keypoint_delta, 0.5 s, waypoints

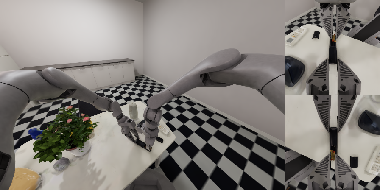R 50 637 289, 0 100 -1, 48 0 88, 18. L -52 658 350, 47 84 -26, -47 0 -88, 34. Base. Camera 678, 0 54 84, 100 0 0

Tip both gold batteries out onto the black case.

R505493501501499505497499496 L500500500504500508495500491 B500500500
